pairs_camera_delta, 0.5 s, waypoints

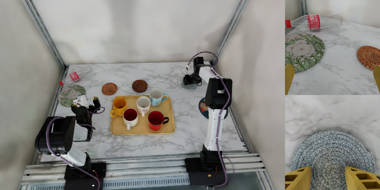R 327 -88 1136, -7 22 97, 98 -14 10, 40. L -331 32 942, -25 -65 71, 96 -28 8, 93. Camera 897, 1 -57 -82

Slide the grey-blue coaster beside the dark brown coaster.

R: position x=-72 y=+41 z=+4 rotation rx=-6.8 ry=-0.2 rz=-2.2 grip=-1 | L: position x=+0 y=+0 z=+0
